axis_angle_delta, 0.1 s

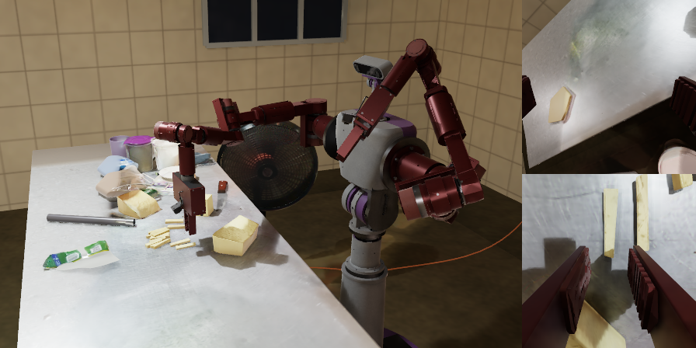R 611 -53 61, 0 1 -100, 4 -100 -1, 25. L 363 379 394, 65 1 -76, -48 -77 -42, 92. Base. Camera 1040 1416 789, -39 -86 -34, -91 41 0

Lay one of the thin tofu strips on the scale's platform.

right position: 0.0 0.1 -0.6; gripper: 1.8
left position: 0.0 0.0 0.0; rotation: 0.45 0.84 0.30 0.1
base: 0.0 0.0 0.0
